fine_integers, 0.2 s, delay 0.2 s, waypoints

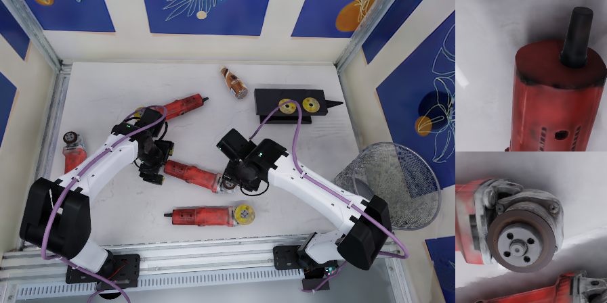R 224 -86 144, 12 12 -99, -40 -90 -15, 39. L 293 132 86, 3 -26 -97, 95 -28 11, 81. Camera -18 23 925, 39 -10 -91, -6 -99 9
22362,-8626,14374,-29308,6352,-1341,3897,29318,13169,8564,23391,17239,-1929,8112

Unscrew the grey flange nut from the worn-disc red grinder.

22914,-7743,14374,-29030,6434,-1514,3956,29460,12437,9230,23309,16321,-1999,8162
